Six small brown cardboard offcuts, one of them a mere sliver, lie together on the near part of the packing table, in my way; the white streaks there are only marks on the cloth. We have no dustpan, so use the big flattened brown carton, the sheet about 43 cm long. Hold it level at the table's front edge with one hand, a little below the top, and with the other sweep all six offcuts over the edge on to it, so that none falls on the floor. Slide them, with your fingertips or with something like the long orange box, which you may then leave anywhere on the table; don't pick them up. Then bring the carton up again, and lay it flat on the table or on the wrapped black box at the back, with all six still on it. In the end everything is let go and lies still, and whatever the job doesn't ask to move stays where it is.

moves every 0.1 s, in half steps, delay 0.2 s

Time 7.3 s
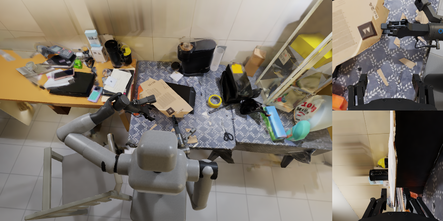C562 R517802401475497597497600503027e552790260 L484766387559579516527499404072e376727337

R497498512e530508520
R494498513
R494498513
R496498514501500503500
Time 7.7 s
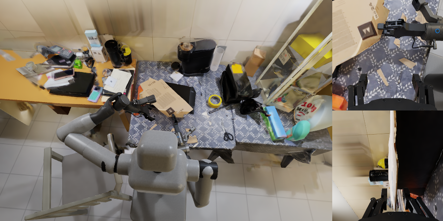C562 R517802404475497597496600503026e555792263 L484766387559579516527499404072e376727337

R495498511e517506518
R496498507e520504513
R496498502
hold
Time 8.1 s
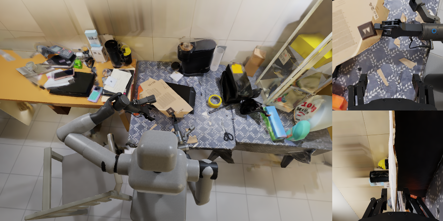C562 R516802406475496597495600502026e556793266 L484766387559579516527499404072e376727337

hold
hold
R500500500500500500473
R500500500500500500473
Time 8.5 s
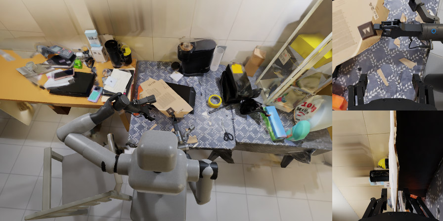C562 R516802406475496597495600503026e558793267 L484766387559579516527499404072e376727337

R500500500500500500485
R500500500500500500495
R500500500500500500495
R500500500500500500495
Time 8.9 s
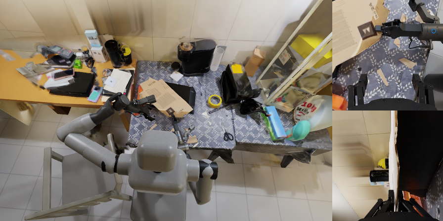C562 R516802406475496597495600503005e558793267 L484766387559579516527499404072e376727337

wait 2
R503494499
R504488501
R523482506500492500495
R539480510501486498495e553496511
R563482518502482497495
R568488521502478497495
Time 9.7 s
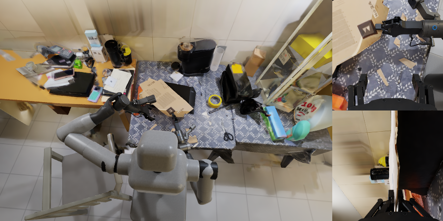C562 R518800407471497596495600502005e561792267 L484766387559579516527499404072e376727337

R560492518503484495495
R561496517503484495495
R564498516501478498495
R566498520502482497495
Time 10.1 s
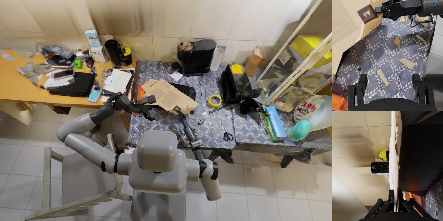C562 R529798410458496591496600502005e575790272 L484766387559579516527499404072e376727337

R563496521502482497495
R566498520502478497495
R568496521502484497495
R566498520502484497495e532486546
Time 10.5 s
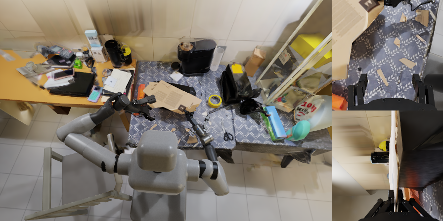C562 R540798412444496583497600502005e585787279 L484766387559579516527499404072e376727337

R563498518501478498495e531484554
R568498521501484496495
R557498519502486497495
R540504512501486498495
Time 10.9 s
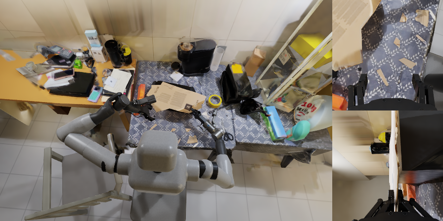C562 R553798416433497574498600503005e593784289 L484766387559579516527499404072e376727337

R537504513500490500495
R529502510500492500495
R517502507e523476523
R511504505500496500495e524476518
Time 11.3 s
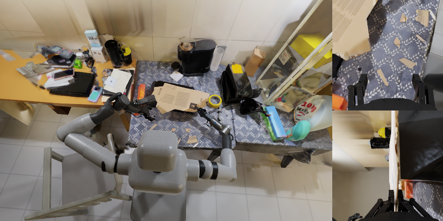C562 R561799418426497568499600503005e597780297 L484766387559579516527499404072e376727337

R509510501499494497495
R511512502
R512508503500496500495
R508506503e512484518
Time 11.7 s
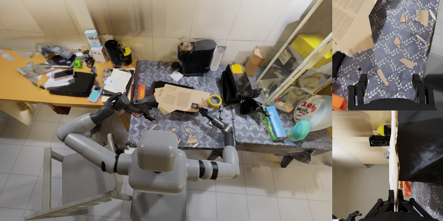C562 R564800419424498566500600503005e601777302 L484766387559579516527499404072e376727337

R505504503e513482516
R504508501500496500495
R500506500
R499504502
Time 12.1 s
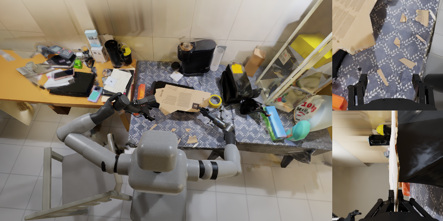C562 R566801419423497564499600503005e602774304 L484766387559579516527499404072e376727337

R496504499
R496504499
R496502499
R496502499
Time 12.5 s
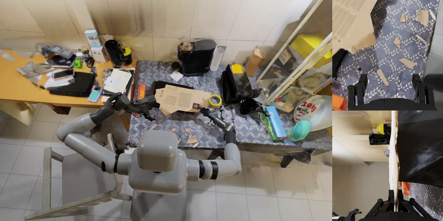C562 R566801420423497564499600504005e602774306 L484766387559579516527499404072e376727337

R497502498
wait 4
R500502500498500499525
R500502500498500499525
R500498500500502500520
R502496501
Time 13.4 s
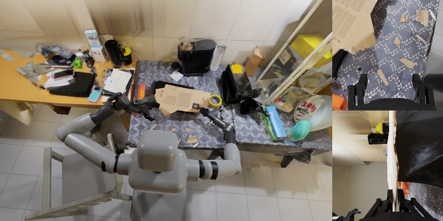C562 R566802419422498563500600503017e602774306 L484766387559579516527499404072e376727337

hold
R503498502
hold
R497498501502508501500
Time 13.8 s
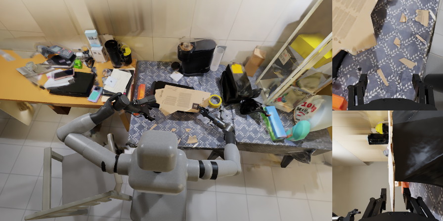C562 R565802419423498564499600503029e602775304 L484766387559579516527499404072e376727337

R491498499502514501500
R480502491499524502500
R475502491499534502500
R468502486499536502500
R466500487499536504500
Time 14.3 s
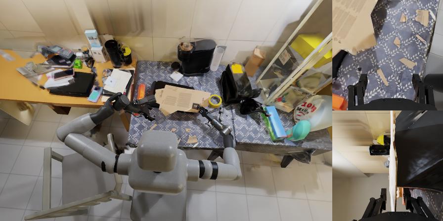C562 R565802420433497574500600504029e601777297 L484766387559579516527499404072e376727337

R467498488499534504500
R467500488499534504500
R468498490499536504500
R465500491499536504500
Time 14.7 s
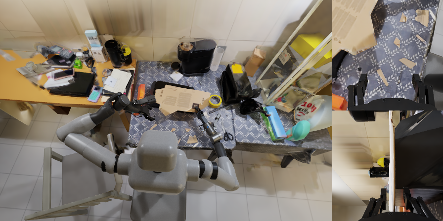C562 R560802419456497590500600504029e596781283 L484766387559579516527499404072e376727337

R466498494499536504500
R465500495498536506500
R463500497498536506500
R465500498499532504500
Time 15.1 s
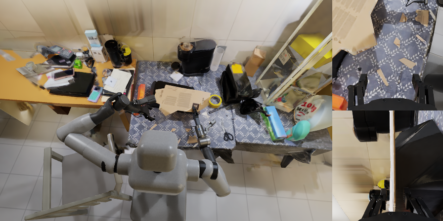C562 R555802418482496598500600504029e584788276 L484766387559579516527499404072e376727337

R473500497499520504500
R479502498499516504500
R486502500499520502500
R478502500499518502500
